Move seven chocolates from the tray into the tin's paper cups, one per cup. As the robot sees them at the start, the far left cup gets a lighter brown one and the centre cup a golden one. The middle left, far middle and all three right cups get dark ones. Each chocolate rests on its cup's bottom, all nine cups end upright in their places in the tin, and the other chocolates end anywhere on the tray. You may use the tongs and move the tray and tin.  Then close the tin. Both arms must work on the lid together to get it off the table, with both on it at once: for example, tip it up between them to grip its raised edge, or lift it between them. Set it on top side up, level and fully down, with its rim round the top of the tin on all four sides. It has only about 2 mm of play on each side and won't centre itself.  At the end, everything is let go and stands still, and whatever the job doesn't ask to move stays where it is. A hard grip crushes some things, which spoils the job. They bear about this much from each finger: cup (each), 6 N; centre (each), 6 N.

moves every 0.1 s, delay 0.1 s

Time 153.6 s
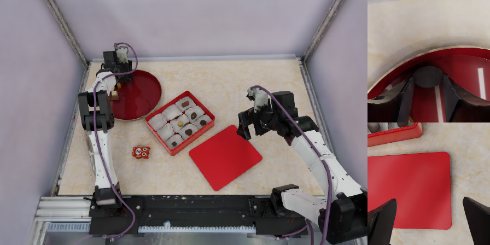C561 R551699360453571553583515554088 L418733453511568572599498487038

L506430507509500500500
L509419504510498501500
L509420506511498501500
L509417510513498501500
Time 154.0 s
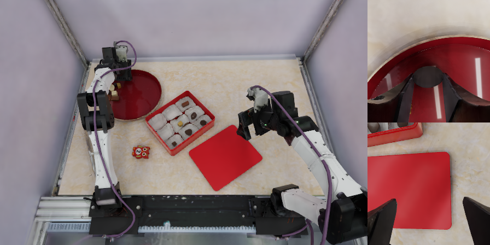C561 R551699360453571553583515554088 L418731449511574566599497487038

L507418515516499501500
L508421516517499501500
L508424516517500501500
L508425517517500501500
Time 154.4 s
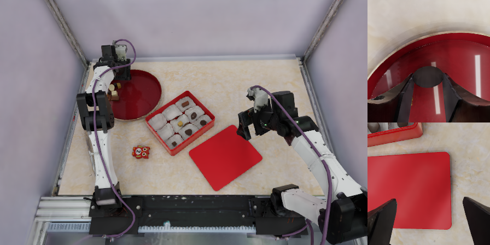C561 R551699360453571553583515554088 L417729448510575565599497489038

L508427516517500501500
L512417509514498501500
L519430495511494500500
L525446485509490500500
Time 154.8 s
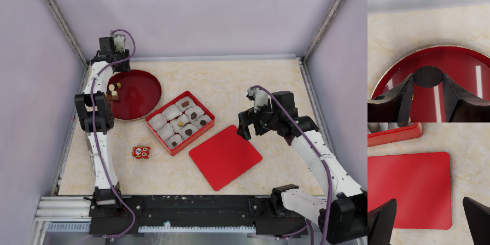C561 R551699360453571553583515554088 L419712452508567574599499490038

L526471477505489500500
L527494473502487500500
L524508473500486499500
L522516470499485499500
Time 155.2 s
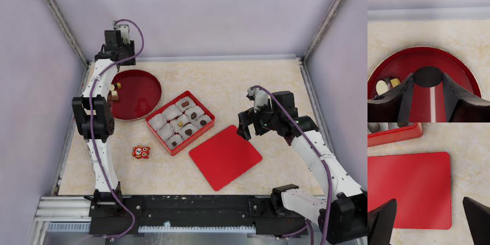C561 R551699360453571553583515554088 L431697445503561579600499497038

L513512479499488499500
L514505479501488499500
L515502478502487499500
L520507469500486500500
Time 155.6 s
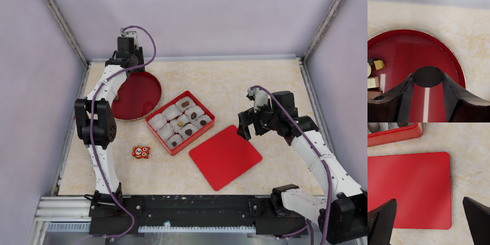C561 R551699360453571553583515554088 L439699437496563578600498506038

L517507476500489500500
L517509475499489500500
L512513472497487501500
L513518464495485502500
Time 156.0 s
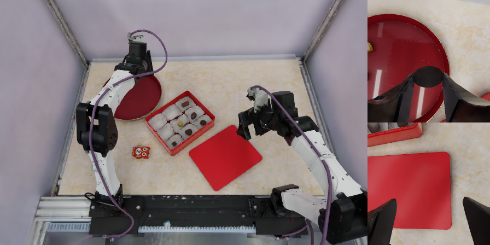C561 R551699360453571553583515554088 L448697429491562578599497514038

L508518470495488502500
L511518466494489503500
L509520463493487503500
L510521457492485504500
